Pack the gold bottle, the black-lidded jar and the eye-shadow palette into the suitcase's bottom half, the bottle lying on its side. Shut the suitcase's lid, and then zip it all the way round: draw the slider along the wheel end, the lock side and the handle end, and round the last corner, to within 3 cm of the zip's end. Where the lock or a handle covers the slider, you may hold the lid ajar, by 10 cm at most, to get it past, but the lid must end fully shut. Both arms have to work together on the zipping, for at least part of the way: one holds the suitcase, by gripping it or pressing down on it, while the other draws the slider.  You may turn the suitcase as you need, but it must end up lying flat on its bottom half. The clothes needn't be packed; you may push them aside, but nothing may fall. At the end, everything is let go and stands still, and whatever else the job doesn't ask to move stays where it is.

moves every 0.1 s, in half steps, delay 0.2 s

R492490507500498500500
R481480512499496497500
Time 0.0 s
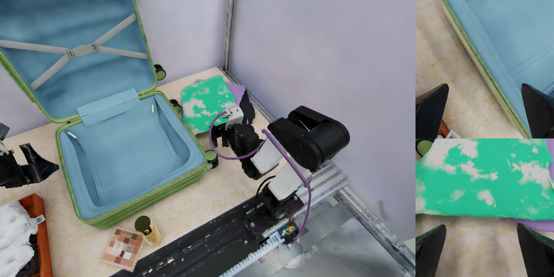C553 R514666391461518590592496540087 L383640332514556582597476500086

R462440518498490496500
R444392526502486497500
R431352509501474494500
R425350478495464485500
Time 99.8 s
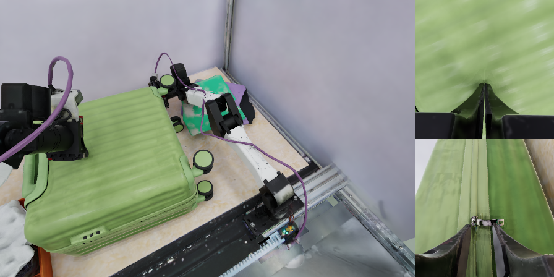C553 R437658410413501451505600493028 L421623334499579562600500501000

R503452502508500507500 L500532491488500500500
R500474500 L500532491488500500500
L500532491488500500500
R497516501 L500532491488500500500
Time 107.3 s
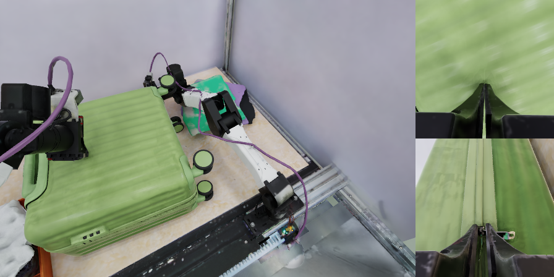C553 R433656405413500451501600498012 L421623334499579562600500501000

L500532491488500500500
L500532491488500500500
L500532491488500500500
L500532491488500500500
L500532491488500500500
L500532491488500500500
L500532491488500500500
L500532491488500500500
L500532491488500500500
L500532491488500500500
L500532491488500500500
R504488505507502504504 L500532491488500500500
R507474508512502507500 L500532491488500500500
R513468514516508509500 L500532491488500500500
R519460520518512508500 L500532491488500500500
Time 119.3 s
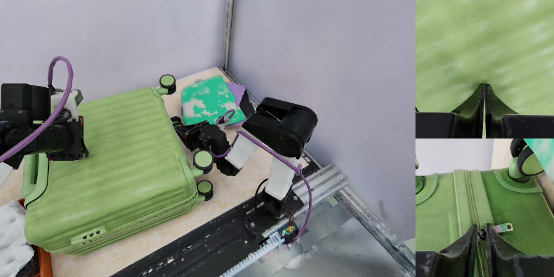C553 R474656382444518581511598486012 L421623334499579562600500501000

L500532491488500500500
R497502501500500500517 L500532491488500500500
R497502501500500500517 L500532491488500500500
R499500502502500501514 L500532491488500500500
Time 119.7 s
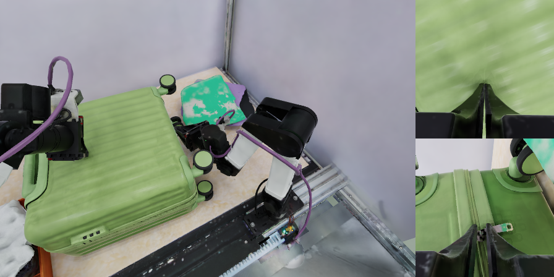C553 R474656381444518581511598486013 L421623334499579562600500501000

R497494505 L500532491488500500500
R497488505 L500532491488500500500
R497488505 L500532491488500500500
R497488505 L500532491488500500500
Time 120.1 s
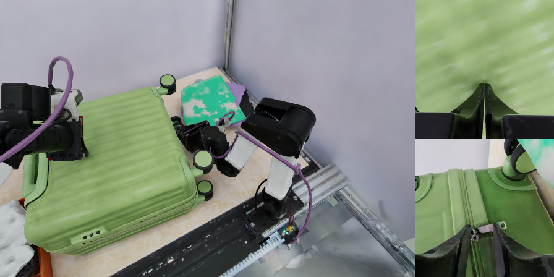C553 R474658381444519580511598484028 L421623334499579562600500501000

R510488510 L500532491488500500500
R525488517 L500532491488500500500
R544484516516482495500 L500532491488500500500
R559482510529464489500 L500532491488500500500
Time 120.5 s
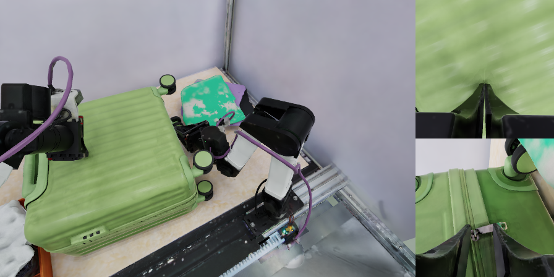C553 R474658381444519580511598485028 L421623334499579562600500501000

R553470491555430481500 L506516490488500500500
R537452468576402476500 L510500487488500500500
R518444444592376472500 L536470472493500501500
R511452424598362466500 L562440455496500500500
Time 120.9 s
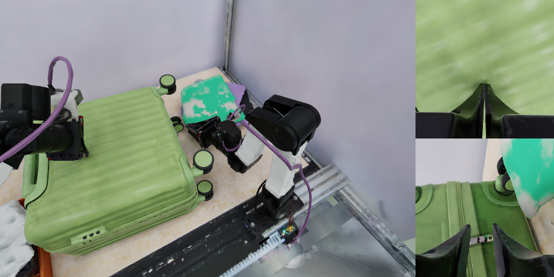C553 R485659386436516575518598494028 L422623334499579562600501501000

R504458420611360459500 L604438421505500498500
R511466424620366458500 L626442396517498498500
R514480430636392460500 L630458376523494497500
R514490434643418466500 L622462369527488497500
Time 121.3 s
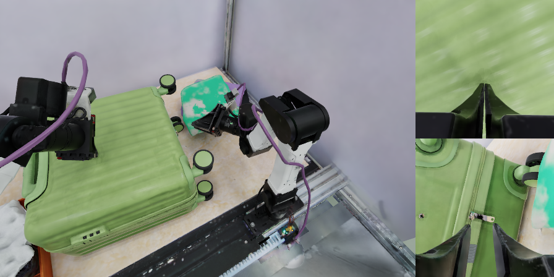C553 R489652384408505538523587544028 L433619329500580560600502497000

R510500446651442478500 L613462382530482496500
R510504466660460485500 L607472393530478496500
R505502482671468491500 L596506405533472498500
R502502488675474496500 L581534417538466498500
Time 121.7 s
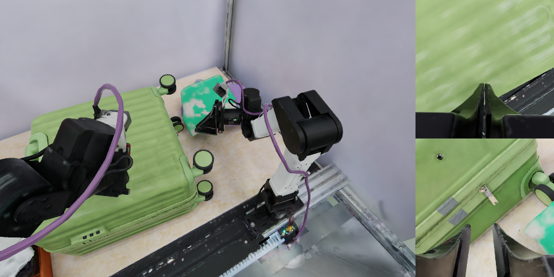C553 R491650378401509505508541591028 L459614309506572569599502489000

R502510485675476496500 L534586460542458499500
R501514487674478498500 L499616502546452496500
R499508493675480500500 L472614541545454493500
R498502499676482501500 L472578562546460485500
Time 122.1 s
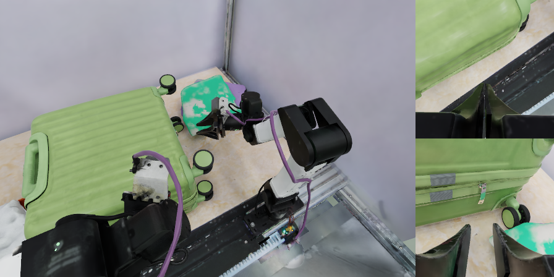C553 R491651376401510501497467594028 L474625294501564577599507493000

R499500502659484503500 L485516572539472476500
R498502503641486502500 L487482571532480477500
R499498502609490502500 L489460572524488482500
R498494499584492502500 L490460566519494488500
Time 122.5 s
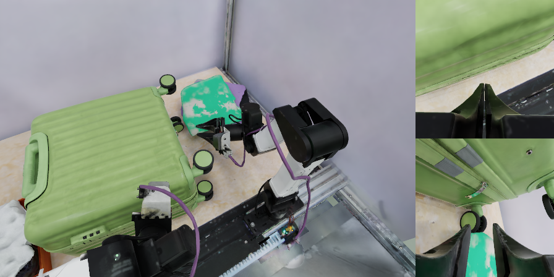C553 R491653376401510500491411544028 L470645299487554583599510509000

R492494514553496500500 L488466569515498495500
R488498530530498501500 L487470580512498495500
R477502553513498498500 L479468601514492496500
R469496574507500499500 L475468617514490499500
